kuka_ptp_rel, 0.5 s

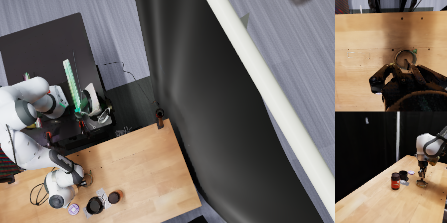R joints 17 24 -10 -125 7 139 -1, 503 61 56, -18 -2 -98, -3 100 -1, 33. Camera 543 613 1545, -20 6 -98, 29 96 0

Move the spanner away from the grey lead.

PTP_REL {A1 3.84, A2 -6.40, A3 1.73, A4 -11.51, A5 -1.68, A6 5.66, A7 0.31}
GRIP(32.9)
